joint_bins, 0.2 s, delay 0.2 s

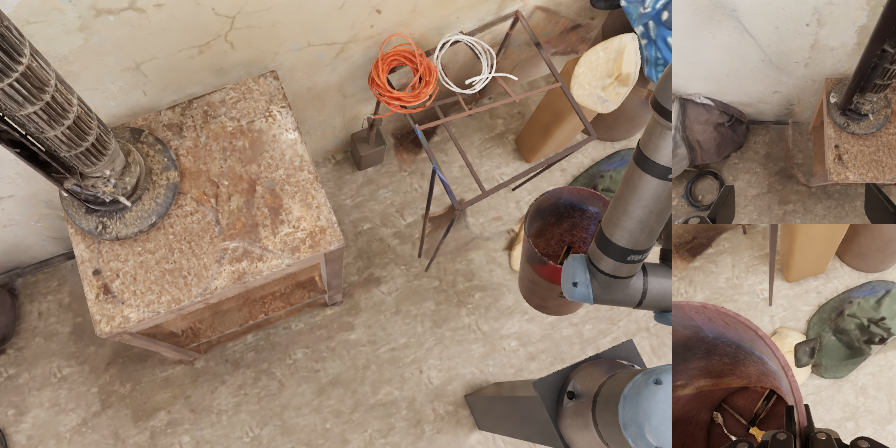R joints -118 -162 -139 48 91 -14, 267 -647 -171, 26 -12 -96, -26 -96 5, 7. L joints -44 -53 -111 -85 71 42, 370 424 511, 47 1 -88, 0 -100 -1, 88. Camera 166 -10 1050, 24 -10 -97, -38 -93 0

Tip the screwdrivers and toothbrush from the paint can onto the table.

159 169 120 85 102 152 0 128 128 128 128 128 128 255
